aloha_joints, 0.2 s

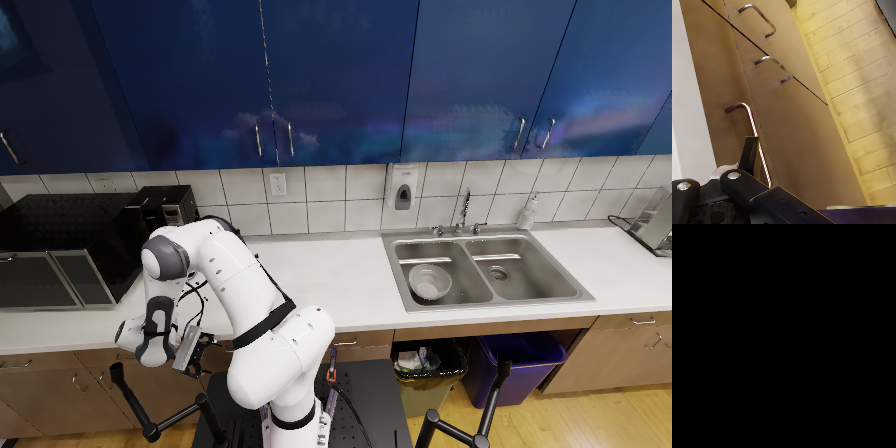R joints 42 49 17 -115 -49 120 31, 291 309 157, 16 -63 -76, -87 28 -41, 87. Camera -404 -76 1219, 82 -7 -57, -8 -100 0
[0.736, 0.862, 0.288, -2.005, -0.855, 2.087, 0.542, 1.00]

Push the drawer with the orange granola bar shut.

[0.615, 0.640, 0.364, -2.226, -0.780, 2.238, 0.551, 1.00]
